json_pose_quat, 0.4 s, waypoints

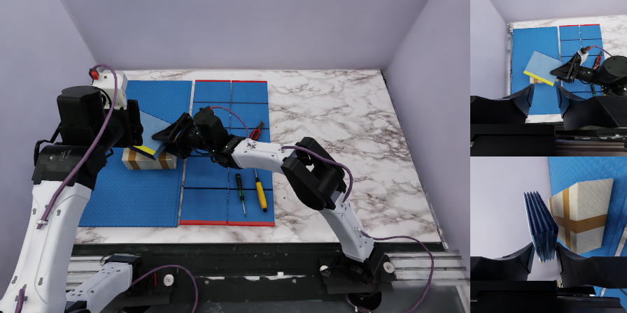R 379 232 131, 45 84 -31, -16 -27 -95, 45. L 316 275 296, 84 -7 -54, -10 -100 -1, 48. Camera -94 40 851, 49 -3 -87, -6 -100 0
{"right": {"position": [0.379, 0.232, 0.131], "rotation": [0.570, -0.783, 0.205, -0.140], "gripper": 0.045}, "left": {"position": [0.316, 0.275, 0.296], "rotation": [0.017, 0.876, -0.045, 0.480], "gripper": 0.048}}

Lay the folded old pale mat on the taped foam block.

{"right": {"position": [0.378, 0.232, 0.107], "rotation": [0.532, -0.807, 0.212, -0.140], "gripper": 0.005}, "left": {"rotation": [0.018, 0.876, -0.044, 0.480]}}
